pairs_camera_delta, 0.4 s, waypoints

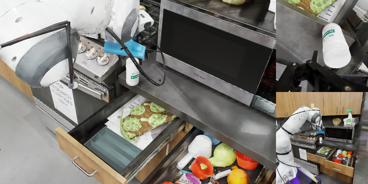R -28 -120 1089, 4 54 84, -97 -18 16, 81. Camera 746, 2 -75 -66

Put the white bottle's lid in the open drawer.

position x=+7 y=+6 z=+18 rotation rx=+1.2 ry=+1.7 rz=-0.6 grip=+1
